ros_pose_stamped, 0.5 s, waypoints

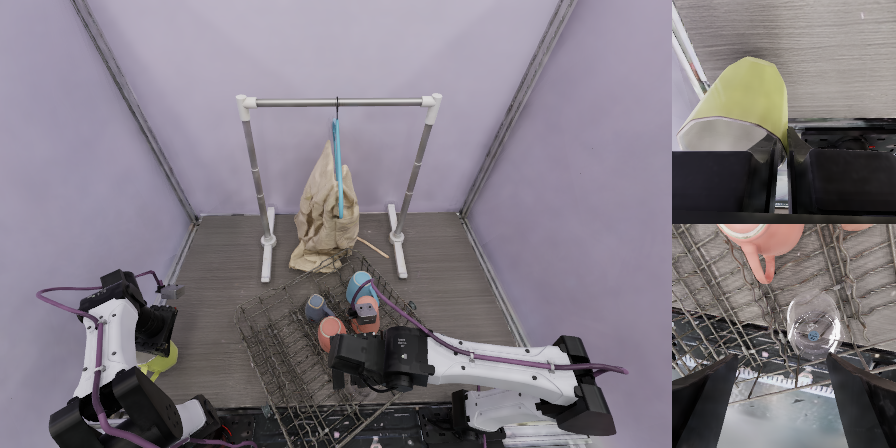R 90 -48 158, 40 20 -89, 14 -98 -16, 89. L 164 429 127, 14 1 -99, -7 -100 -2, 8. Camera -90 10 851, 68 -3 -73, -4 -100 0
right_pose: {position: {x: 0.0901, y: -0.0478, z: 0.1577}, orientation: {x: -0.972, y: -0.052, z: -0.211, w: 0.092}}
right_gripper: {position: 0.0887}
left_pose: {position: {x: 0.1636, y: 0.4293, z: 0.1272}, orientation: {x: -0.997, y: 0.034, z: -0.072, w: 0.010}}
left_gripper: {position: 0.0079}

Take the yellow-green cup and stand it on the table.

right_pose: {position: {x: 0.0885, y: -0.0756, z: 0.1403}, orientation: {x: -0.976, y: -0.046, z: -0.211, w: 0.010}}
right_gripper: {position: 0.0890}
left_pose: {position: {x: 0.1623, y: 0.4269, z: 0.1110}, orientation: {x: -0.996, y: 0.033, z: -0.081, w: 0.019}}
left_gripper: {position: 0.0000}
